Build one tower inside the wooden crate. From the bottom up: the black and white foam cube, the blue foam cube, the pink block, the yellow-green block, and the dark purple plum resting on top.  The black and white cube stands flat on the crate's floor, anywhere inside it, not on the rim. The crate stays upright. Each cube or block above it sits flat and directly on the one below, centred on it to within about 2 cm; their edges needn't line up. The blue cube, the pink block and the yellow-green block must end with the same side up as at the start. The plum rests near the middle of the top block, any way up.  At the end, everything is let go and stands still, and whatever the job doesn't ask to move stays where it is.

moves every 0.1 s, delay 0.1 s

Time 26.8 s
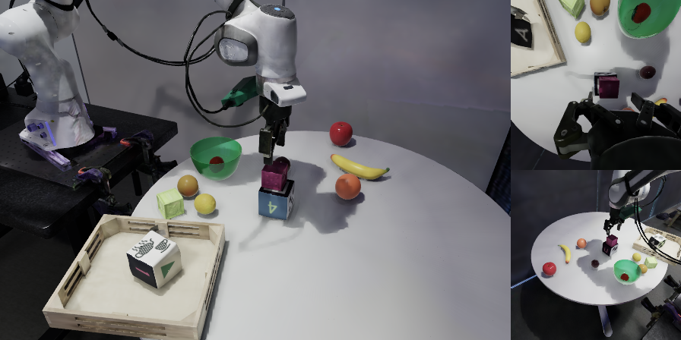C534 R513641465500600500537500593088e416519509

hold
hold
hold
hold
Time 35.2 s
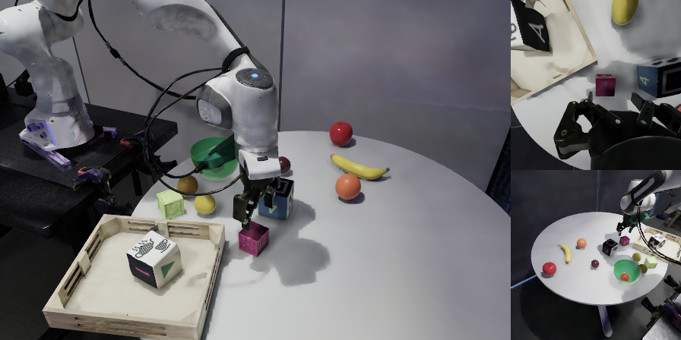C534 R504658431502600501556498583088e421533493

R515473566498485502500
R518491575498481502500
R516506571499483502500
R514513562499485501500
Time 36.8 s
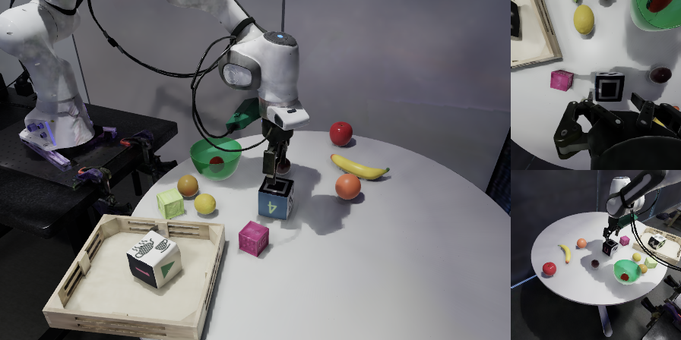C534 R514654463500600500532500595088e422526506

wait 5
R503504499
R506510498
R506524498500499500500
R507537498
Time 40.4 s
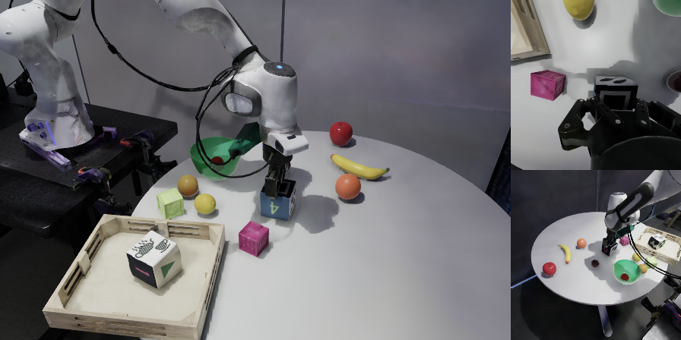C534 R515670463501600499530500595068e426534503

R466438483501503501490
R452428474501504501490
R438430466501505500490
R430436462502506500490
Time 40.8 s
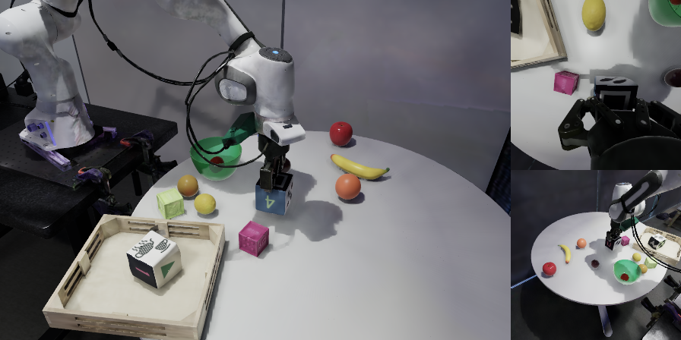C534 R511658455500600498533501595068e422528503

R423447462502508500490
R420454464502509500490
R420461465502509500490
R421464467502510500490
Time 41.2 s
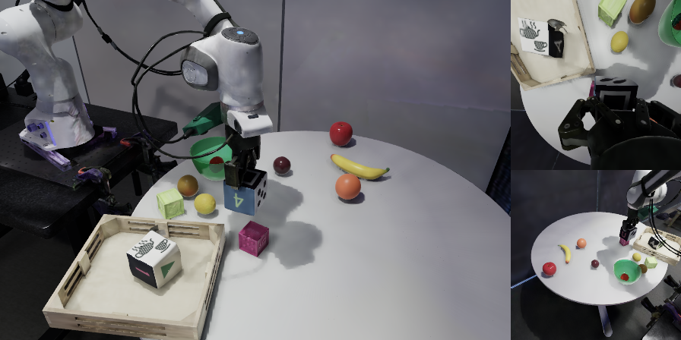C534 R492645438500600498540502592068e410517500

R423467465502510499490
R425469464502510499490
R427476462503509499490
R428481460503509499490
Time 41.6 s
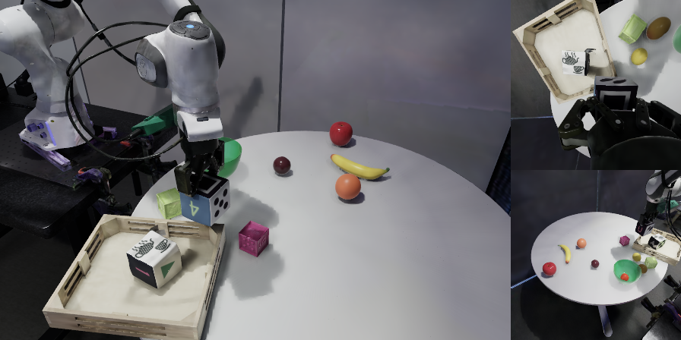C534 R468637420499600498550502586068e400511497

R435495466502507498490
R442507472502505498490
R460519487502503498490
R477528495
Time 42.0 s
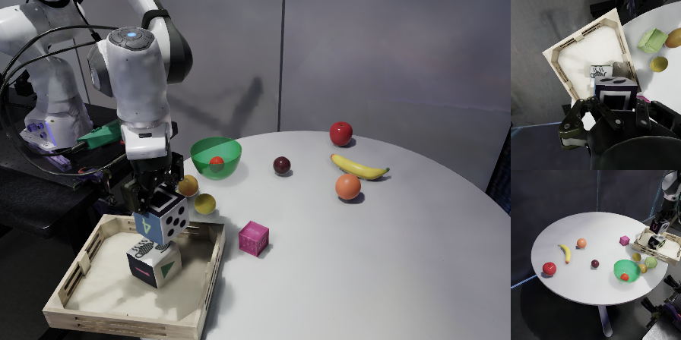C534 R451637408498600500556501583068e396511493

R491528501
R498524505
R499516509
R497508511
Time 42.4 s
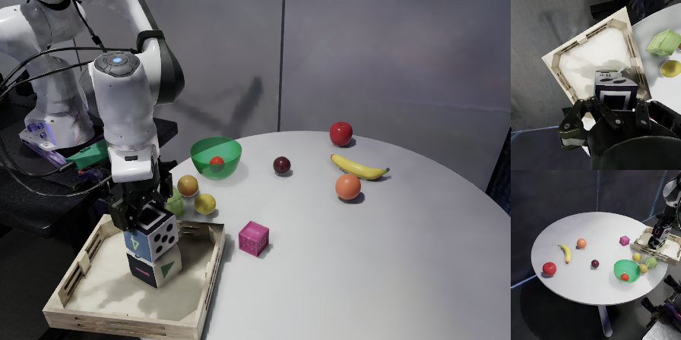C534 R447647406498600501556500583068e398513490

R497501510
R497497510
R497496509
R497496509
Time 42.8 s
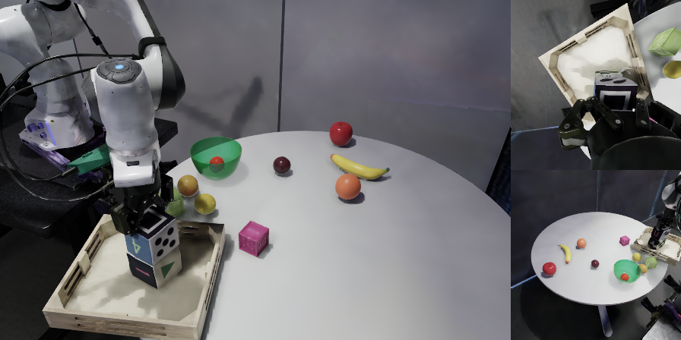C534 R446649407498600500556501583068e398514490

R497496509
R497496509
R497496509
R497495509
R498496507
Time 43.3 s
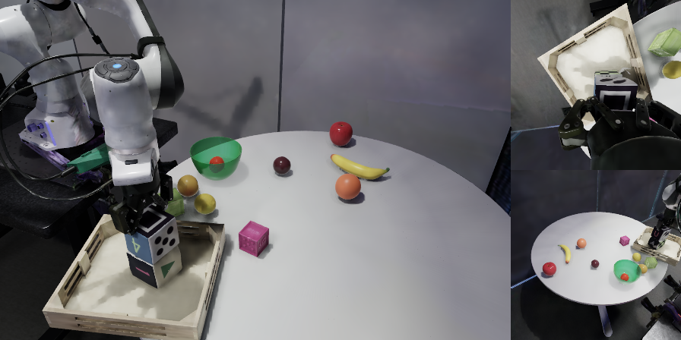C534 R446648408500600500556500583068e397513490

R499497503
R500498500
R501498497
R501499496
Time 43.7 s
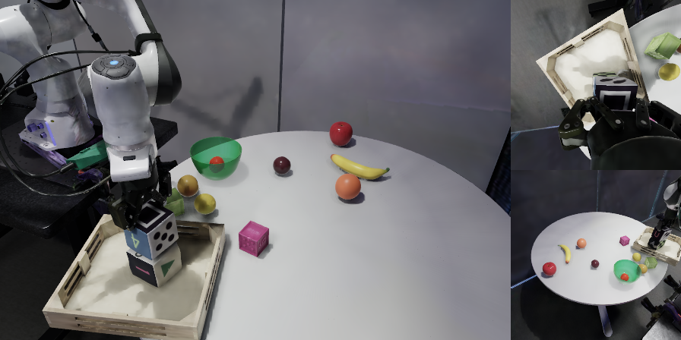C534 R445648410500600501556499583068e396512491

R501499497
R502500497
R502500498
R502500498
R502500498
R502500498
R501500498
hold
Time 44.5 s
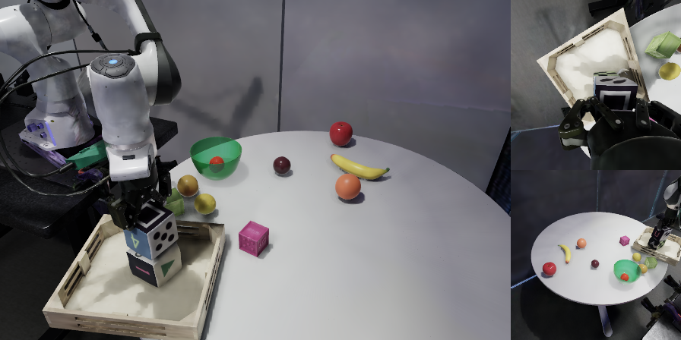C534 R446647409501600500556500583068e396512491

hold
hold
hold
R500502500500501501520
R500502500500501501520
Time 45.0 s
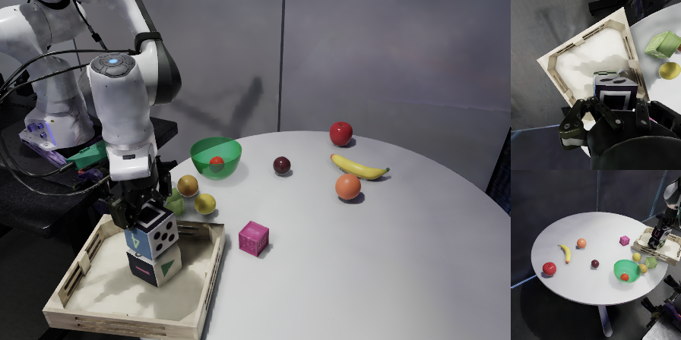C534 R446647409501600500556500583068e396512491

R500502500500501501520
R500501500500501501514
R498495502500501501505
R496489505
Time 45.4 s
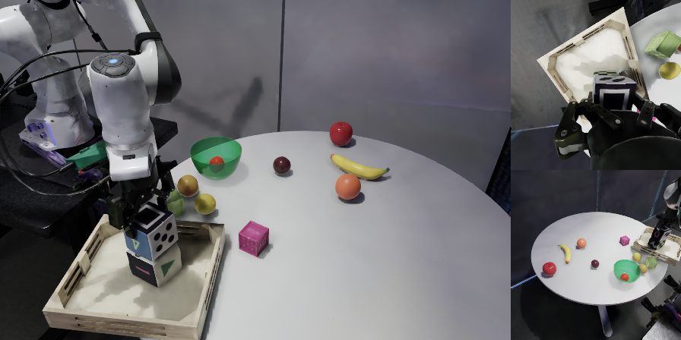C534 R446647409501600500556500583088e396511491

R499470507
R501452508
R514442510
R525439513
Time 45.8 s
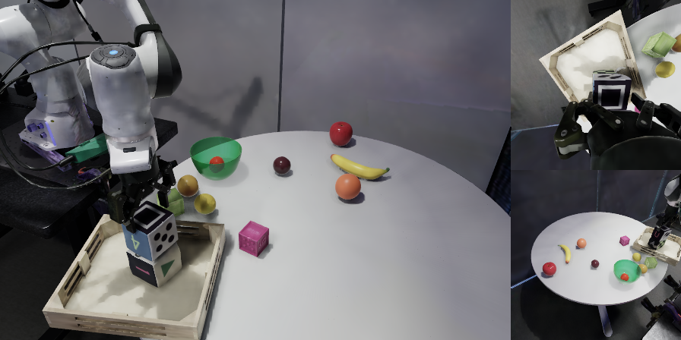C534 R448639410501600501556499583088e395510494

R543457518499500501500
R557476522
R566502526
R571520527500499503500
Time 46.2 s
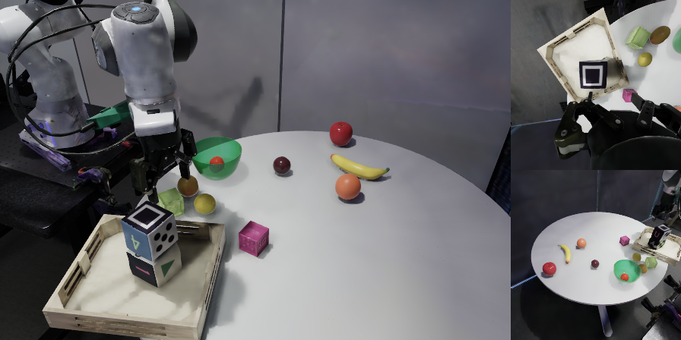C534 R464627416503600500556498583088e396508498

R571535523500500504500
R571543520500500504500
R567552516499501503500
R564558513
